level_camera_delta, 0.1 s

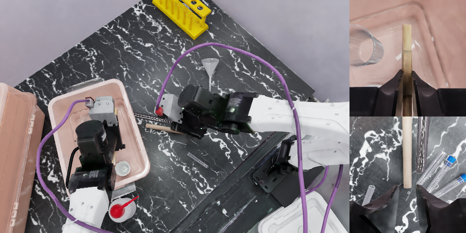R 37 708 190, -54 84 10, 19 0 98, 26. L -179 704 183, -5 64 77, 100 0 6, 12. Camera 776, 0 95 30, 100 -1 0

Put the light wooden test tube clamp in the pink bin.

R500500500500500500499 L500518516508503500488
